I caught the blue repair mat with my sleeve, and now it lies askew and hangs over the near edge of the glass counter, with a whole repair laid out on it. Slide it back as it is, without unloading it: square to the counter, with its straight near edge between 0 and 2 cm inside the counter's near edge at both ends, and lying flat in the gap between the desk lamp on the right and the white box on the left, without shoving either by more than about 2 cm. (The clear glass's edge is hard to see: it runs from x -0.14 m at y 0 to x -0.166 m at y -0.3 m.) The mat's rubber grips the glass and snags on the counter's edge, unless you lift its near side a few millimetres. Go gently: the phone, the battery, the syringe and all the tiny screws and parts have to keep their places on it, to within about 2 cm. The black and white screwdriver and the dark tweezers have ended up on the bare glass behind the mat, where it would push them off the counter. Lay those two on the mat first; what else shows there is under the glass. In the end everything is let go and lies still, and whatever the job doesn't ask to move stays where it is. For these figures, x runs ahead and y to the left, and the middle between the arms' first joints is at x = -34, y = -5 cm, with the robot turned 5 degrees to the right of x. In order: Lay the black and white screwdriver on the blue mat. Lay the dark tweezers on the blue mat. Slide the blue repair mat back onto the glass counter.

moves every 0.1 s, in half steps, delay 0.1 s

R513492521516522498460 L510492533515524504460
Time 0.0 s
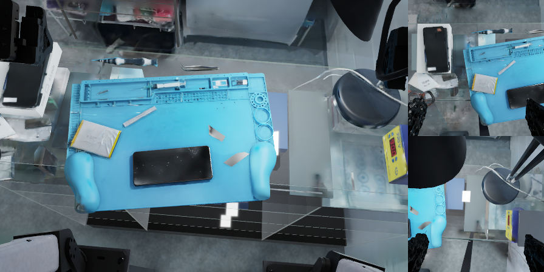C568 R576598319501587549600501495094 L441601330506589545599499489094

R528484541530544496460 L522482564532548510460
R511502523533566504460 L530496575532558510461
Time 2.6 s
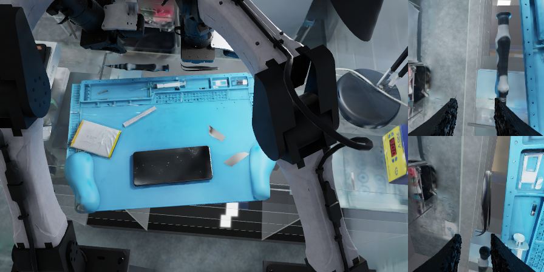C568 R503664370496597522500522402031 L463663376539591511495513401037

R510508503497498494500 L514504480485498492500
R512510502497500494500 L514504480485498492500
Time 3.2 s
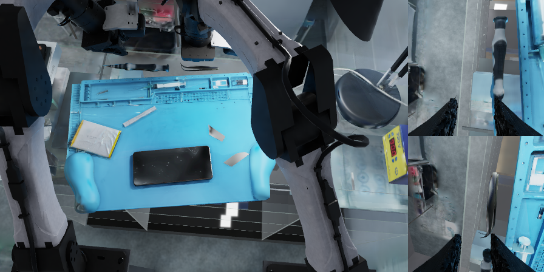C568 R503664371496597523501523403031 L464664375541591507498509400037

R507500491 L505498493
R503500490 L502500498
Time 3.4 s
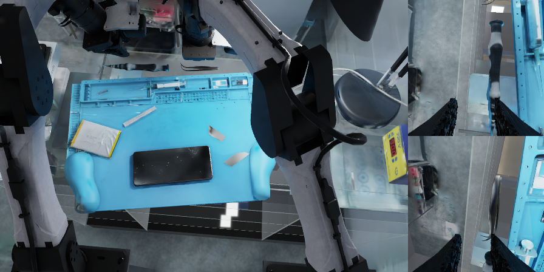C568 R504665372497597523501523403031 L464664374542591505498507400037

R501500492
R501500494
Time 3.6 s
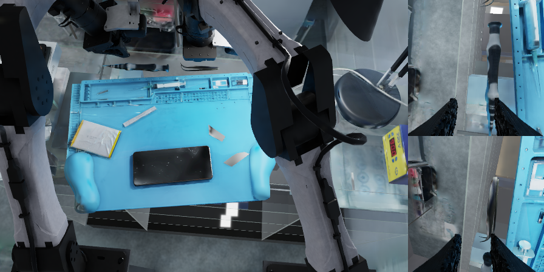C568 R504665371497598522501522402031 L465664374542591505498506400037

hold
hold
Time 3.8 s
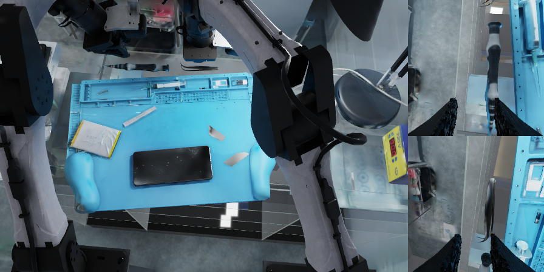C568 R504665371498598521501521402031 L465664374542591505498506400037

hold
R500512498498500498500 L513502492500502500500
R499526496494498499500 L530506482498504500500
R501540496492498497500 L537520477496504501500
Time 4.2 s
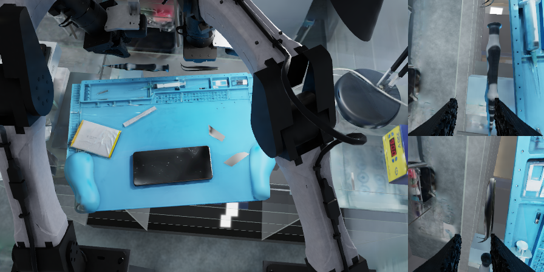C568 R504665371498598521502521402031 L465664374542591504497506400037

R501546496490498497500 L537528475496504501500
R501542494490498497500 L526526484
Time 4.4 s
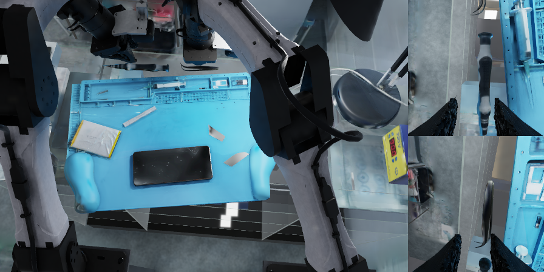C568 R504668370499598519502519402031 L469666371542591500495502400037

R499524496492498499500 L512514496504500499500
R500514498 L503512506504498499500
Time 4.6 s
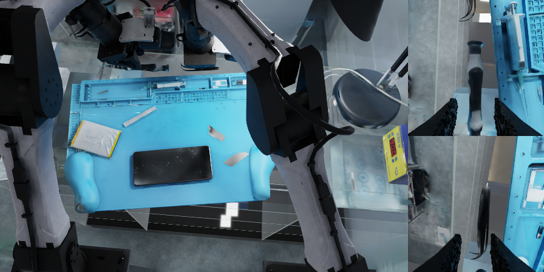C568 R505672370500599516503516401031 L472669368542591498494500400037

R500512498 L499512510504498499500
R499514496494500501500 L499516508
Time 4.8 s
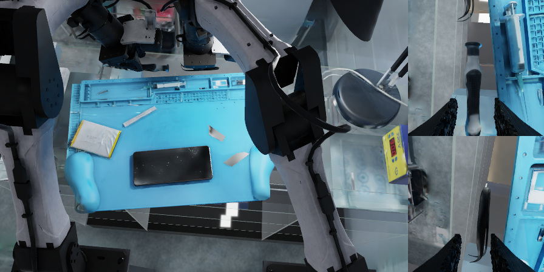C568 R505672370500599516503516401031 L472669368542591498494500400037

R499518496494500501500 L499522508500500500500
R499518496494500501500 L499524506
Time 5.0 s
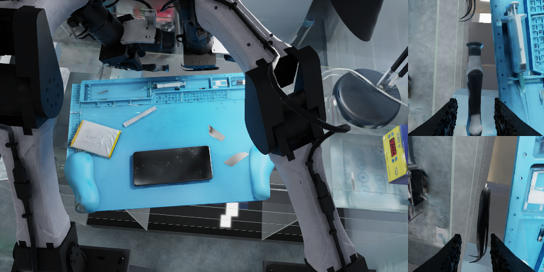C568 R505672370500599516503516401031 L472670369542591498494500400037

R501516496494500501500 L499526506
R501514496 L499518508502500500500
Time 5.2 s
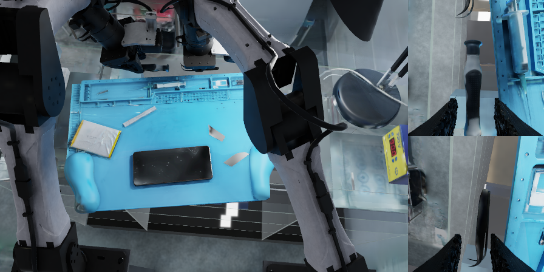C568 R505673370501599515503515401031 L472672368542591496494498400037

R499514496 L499512510
R499514496 L499514510502500500500
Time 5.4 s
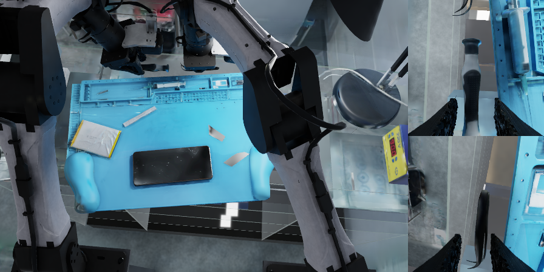C568 R505674370501599514504514401031 L472673368542591496494498400037

R501514496 L499512510
R501514496 L499510510
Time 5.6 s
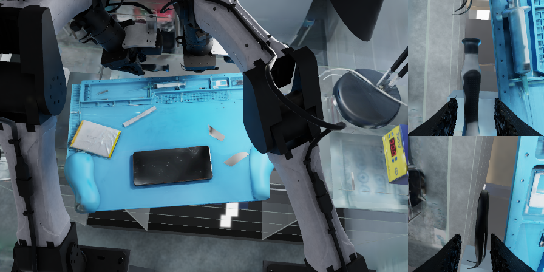C568 R505674370501599514504514401031 L472674368542591495494497400037

R501514496 L500504512
R499514496 L498500512
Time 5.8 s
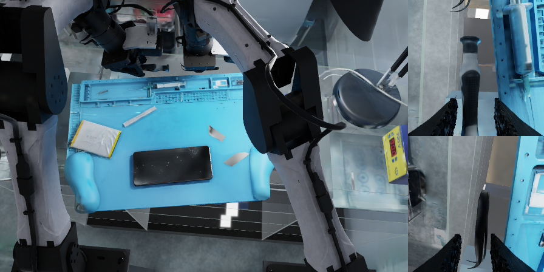C568 R505674370501599514504514401031 L472674368542591494494496400037

R501514496496500501470 L498500512506500501464
R499514496496500501470 L500500512506500501464
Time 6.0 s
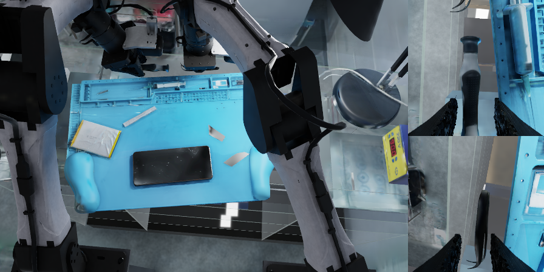C568 R505674370501599514504514401022 L472674368542591494494496400026

R499514496496500501489 L499500510506500501486
R499514496 L499500510504500499488
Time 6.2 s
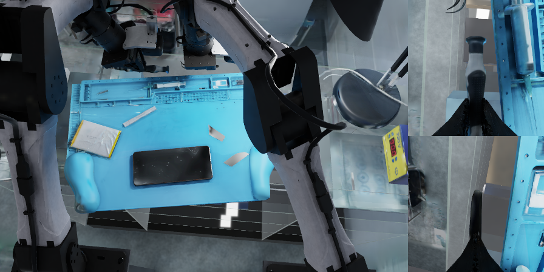C568 R505674370501599514504514401000 L472674368542591495494497400014

R499514496 L499500506504500499488
R499514496 L499500504502500500488
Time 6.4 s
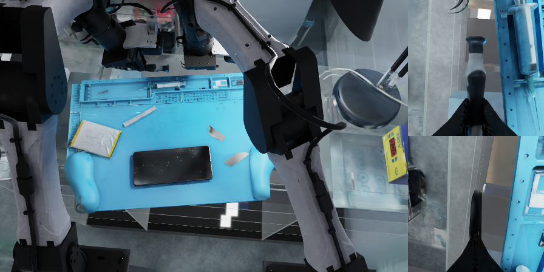C568 R505674370501599514504514401000 L472674369542591496494498400014

R499512496
R499512496
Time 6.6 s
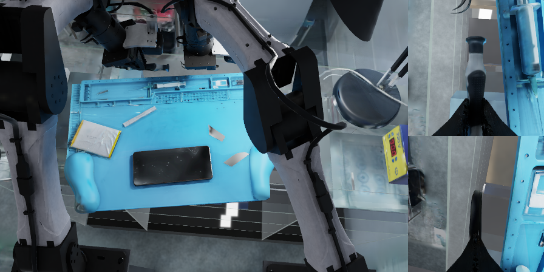C568 R505674370500599514503514401000 L472674369542591497494499400014

R499512496
R500512498
R500512498
R499512496
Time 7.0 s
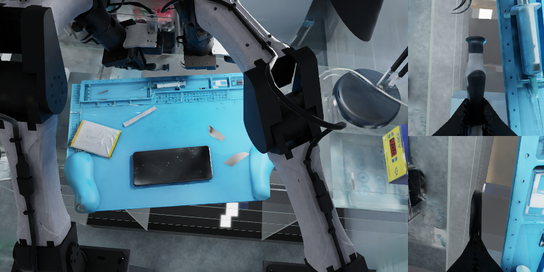C568 R505674370500599514503514401000 L472674369542591497494499400014

R501512496
R501512496
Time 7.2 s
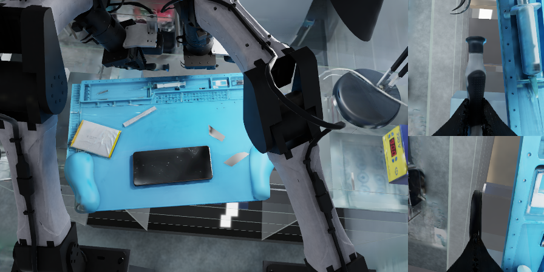C568 R505674370500599514503514401000 L472674369542591497494499400014

R501510496
R501512496
R501512496
R501512496
R501512496
R502504498496500501528
R500496500496500501528
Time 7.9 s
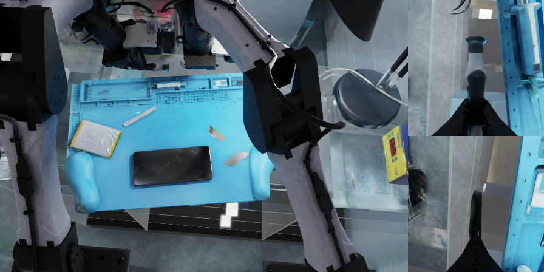C568 R505674370500599514503514401005 L472674369542591497494499400014

R500494500498500498519
R503490496
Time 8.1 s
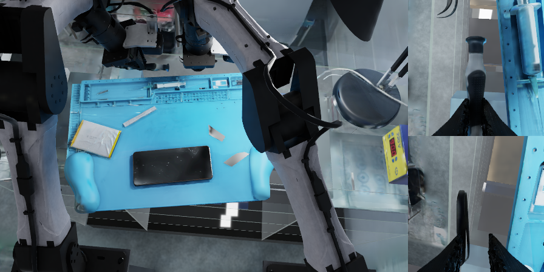C568 R504674371499599514503514401028 L472674369542591497494499400014

R505490493
R505490493
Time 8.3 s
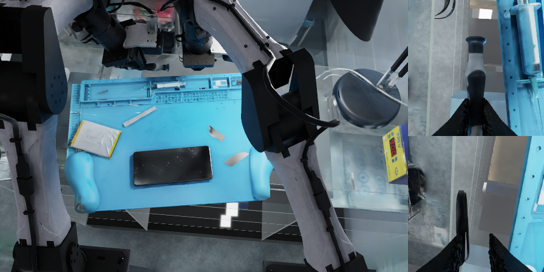C568 R504674371499599514503514401028 L472674369542591497494499400014

R505490493
R505490493
R505490493
R505490493
R505490493
R505490493
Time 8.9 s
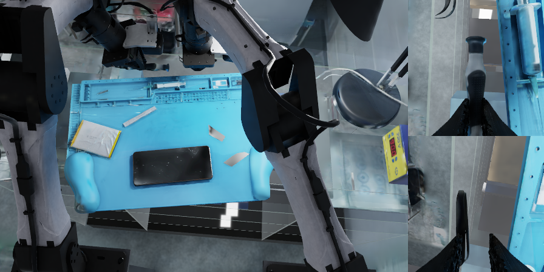C568 R504674371499599513503513401028 L472674369542591497494499400014

R503490496
R504490497
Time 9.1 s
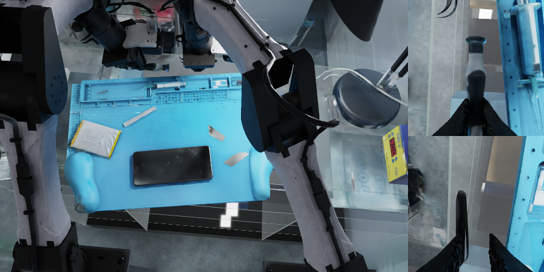C568 R504674370500599513503513401028 L472674369542591497494499400014

R502490498
R502490500
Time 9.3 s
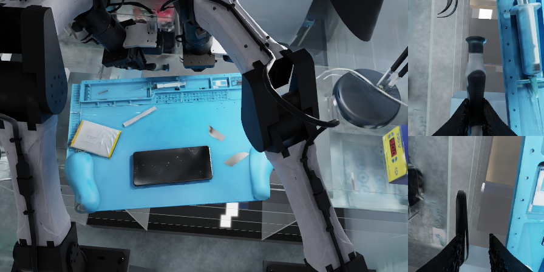C568 R504674370500599512503512401028 L472674369542591497494499400014

R502492500
R500492502
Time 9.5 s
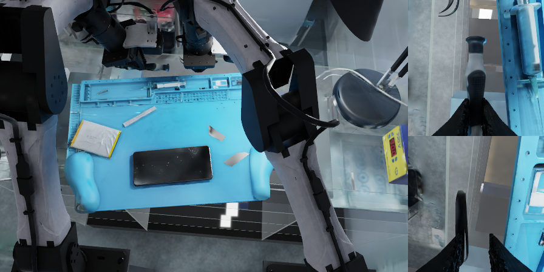C568 R505674370501599512504512401028 L472674369542591497495499400014

R499492504
R499492506
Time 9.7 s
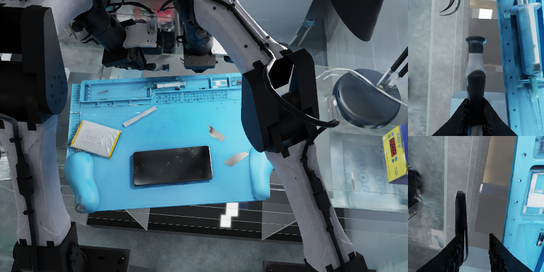C568 R505674370501599511504511401028 L472674369542591497494499400014

R499492504
R499492504
R499480504504500503500
R498468502508500503500
R499466510509500505500
R495462525513500506500
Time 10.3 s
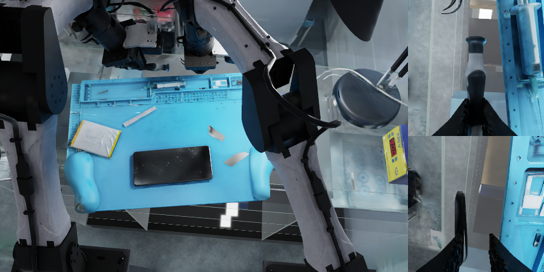C568 R505674369502599511504511401028 L472674369542591497494499400014

R494474529513500506500
R491482527511500507500
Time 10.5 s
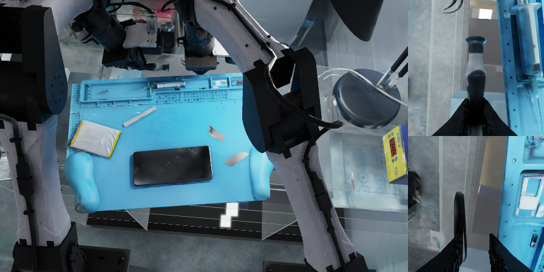C568 R506674369502599511504511401028 L472674369542591497494499400014

R493488525509500505500
R493494525509500505500
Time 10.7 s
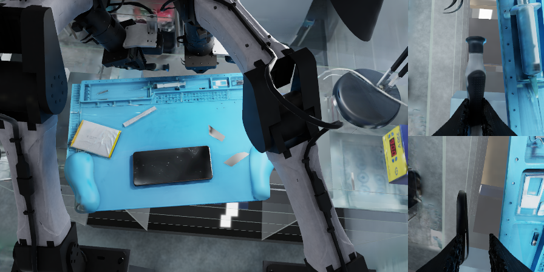C568 R505673369502599511504511401028 L472674369542591497494499400014

R495502523507500505500
R496514519
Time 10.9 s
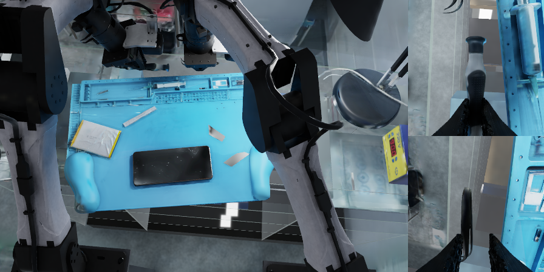C568 R505672370501599512504512401028 L472674369542591497494499400014

R496516519
R496518517502500502500
R496522517
R496522517
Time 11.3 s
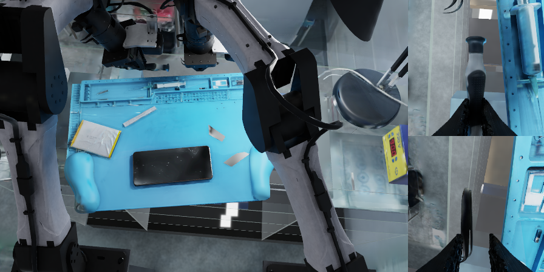C568 R505673370501599512504512401028 L472674369542591497494499400014

R496518517
R496512517
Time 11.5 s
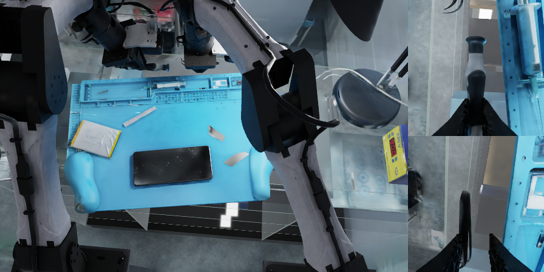C568 R505674370502599512504511401028 L472674369542591497495499400014

R496512517
R496512517
R496512517
R496512517
R496512517
R496512517
R496512515
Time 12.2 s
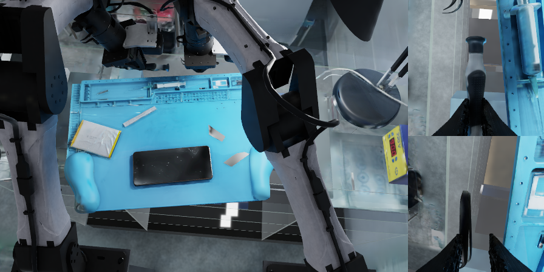C568 R505674370501599512504512401028 L472674369542591497494499400014

R495510509
R497506504
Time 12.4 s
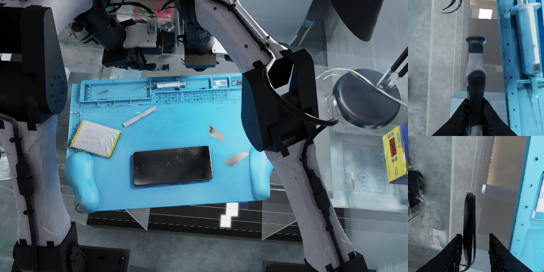C568 R505675371501599513503513401028 L472674369542591497495499400014

R496506503
R496506503
R496506503
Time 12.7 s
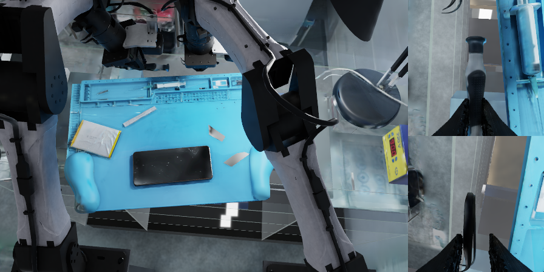C568 R505675371501599513504513401028 L472674369542591497494499400014

R498506500
R500506498
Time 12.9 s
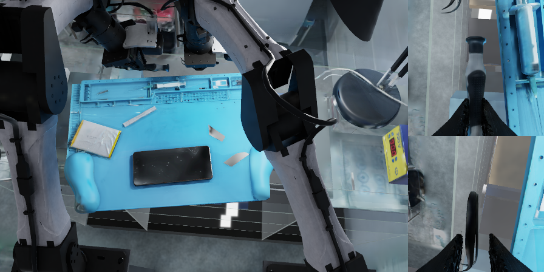C568 R505675372501599513504513401028 L472674369542591496494499400014

R499506496
R499506496
R499506496
R499506496
R500506498
R500506498498500500489
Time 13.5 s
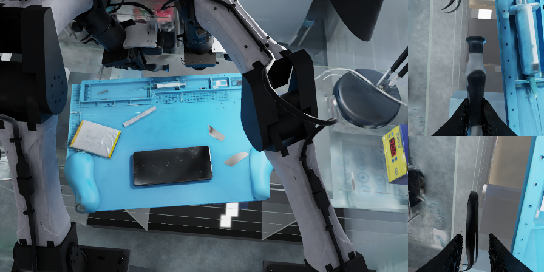C568 R505675372501599513504513401028 L472674369542591496494499400014

R500506498498500500489
R500506498498500500491
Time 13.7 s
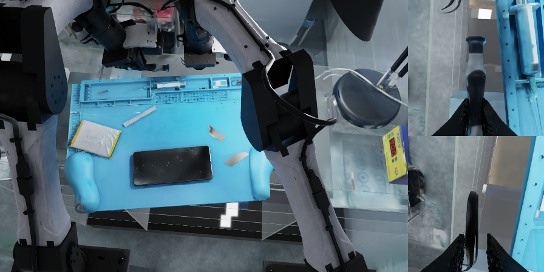C568 R505675372501599513504513401021 L472674369542591496494499400014

R500506498
R500506498500500500491
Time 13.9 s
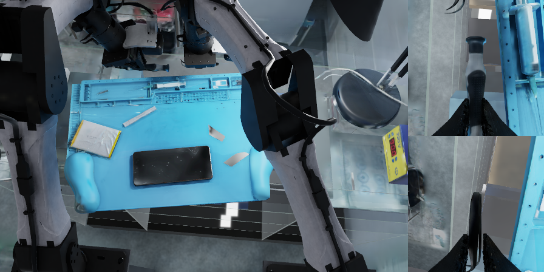C568 R505675371501599513504513401016 L472674369542591496494499400014

R500506498500500500492
R502506498500500500495
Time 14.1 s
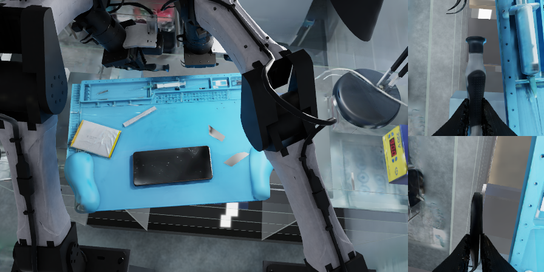C568 R505675372500599513504513401013 L472674369542591496494499400014

R501506496
R501506496
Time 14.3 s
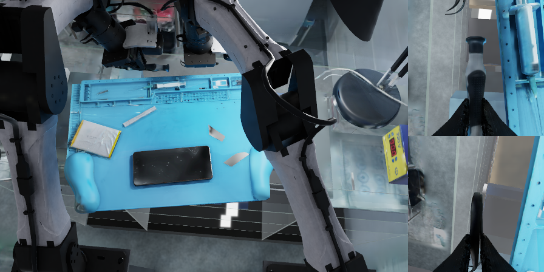C568 R505675372500599514504514401013 L472674369542591496494499400014

R501506496
R501506496
R501506496
R501506496
R501506496
R501506496
R501506496
R501506496
R501506496
R501506496
R501506496
R501506496
R501506496
R509492479492500497490 L498484488496498501490
R517480461487500494490 L499466474494496501490
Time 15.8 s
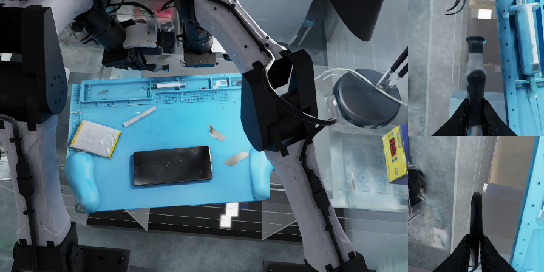C568 R505675372500599514504514401013 L472674369542591496494499400014

R523452447483500492504 L498434472492488501490
R530424436479498491500 L498402468490482501490
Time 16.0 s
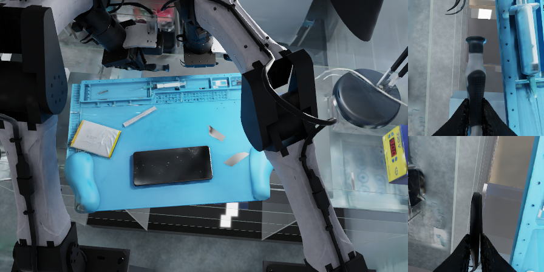C568 R505675372500599514504514401013 L472674369542591496495498400014

R506384483504498503500 L508372497512474498490
R479342541537498517490 L518352532536468495490
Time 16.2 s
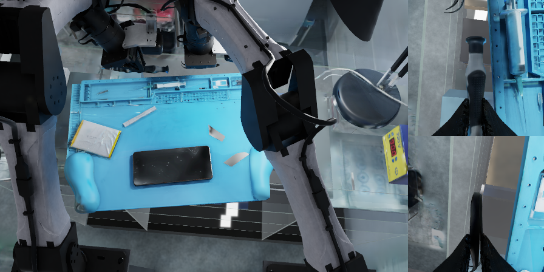C568 R506674370502599511504511401013 L472671367542591494499494400014

R468336565562498528490 L536374532547468492490
R468334563575498537504 L550414516551470489490
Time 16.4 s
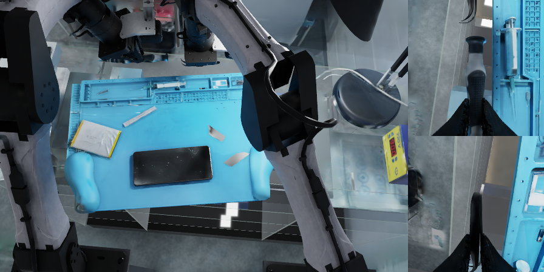C568 R505672372500599514504514401013 L473662368543590504506501400014

R496362499556498527500 L555462473535472489490
R511388460541496519500 L552486447523474491490
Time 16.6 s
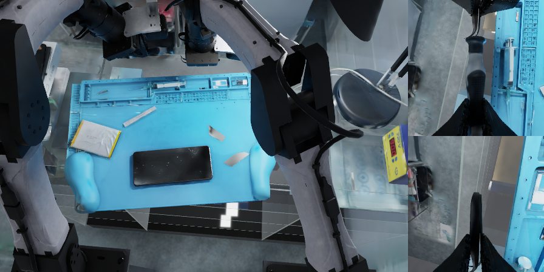C568 R506669370497597522503522403013 L477658365544589513512508401014

R521420431526496513490 L546486437517472494490
R527444414515496508490 L544480436517470494490
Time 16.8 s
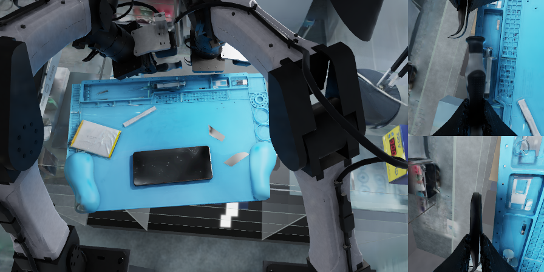C568 R508667365495596526503527404013 L481661357545588513516506402014

R525454414513496508504 L546478437521476493490
R523454416513496508500 L548480435523482491490
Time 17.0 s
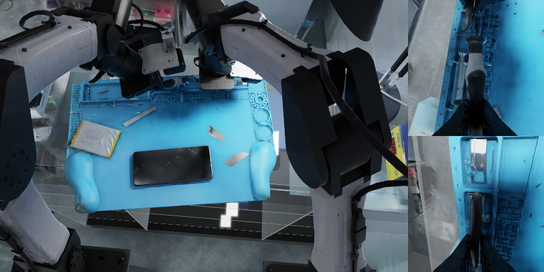C568 R513670355496597524503524403013 L485663348545588515521506402014

R520472425507496505500 L534510437516496498490
R517490433498496500490 L520538437506506503490
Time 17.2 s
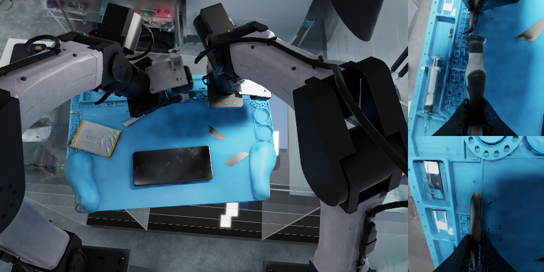C568 R517672346497598521503521402013 L489664339545588515522506403014

R510496450492496497490 L499548448495510509490
R508498455485496494504 L488548451485512512490
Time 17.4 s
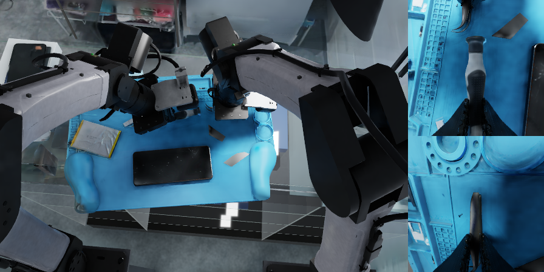C568 R519674342498598520503520402013 L490668332545589512520503402014

R506496457485496494500 L489526477491510509490
R507494459485496494500 L490518485495508509490
